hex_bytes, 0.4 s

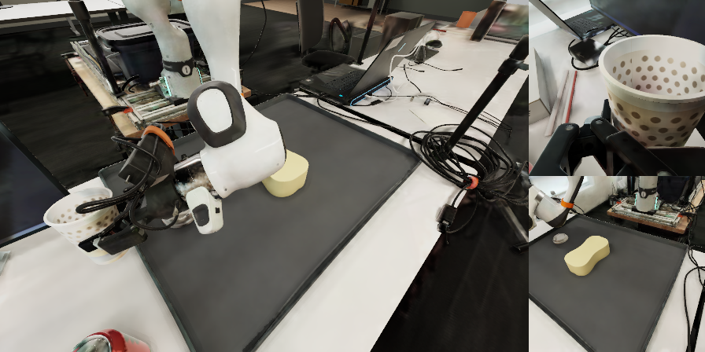R -280 324 189, -91 30 -30, -25 21 95, 75. Camera 473, 1 72 70, 100 -1 0

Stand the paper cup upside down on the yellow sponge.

8179934678167FDE8C282
